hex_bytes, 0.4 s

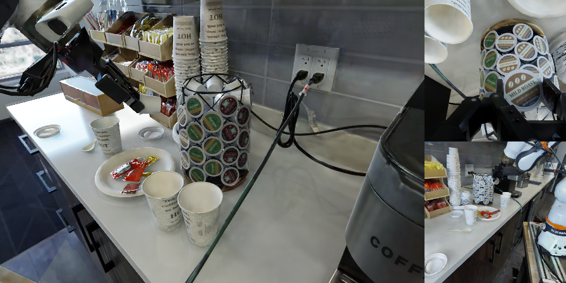R -168 201 504, 56 81 18, -29 -1 96, 50. Camera 456, -1 52 86, 100 3 0

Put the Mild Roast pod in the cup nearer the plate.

80E610933801BB5813E68
